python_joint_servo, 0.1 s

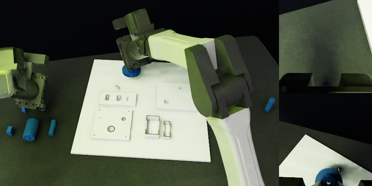R joints 16 131 103 -17 0 0, 558 -90 57, 68 20 -70, 27 -96 -1, 30. L joints -3 118 78 -14 10 14, 475 207 18, 56 -21 -80, -35 -94 0, 10. Camera -131 12 717, 65 -12 -75, -19 -98 0
right.servo_j([0.276, 2.284, 1.800, -0.292, -0.004, 0.003])
right.gripper.move(0.030)
left.servo_j([-0.047, 2.067, 1.360, -0.249, 0.183, 0.246])
left.gripper.move(0.010)

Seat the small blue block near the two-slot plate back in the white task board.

right.servo_j([0.275, 2.304, 1.795, -0.284, -0.005, 0.002])
right.gripper.move(0.000)
left.gripper.move(0.000)
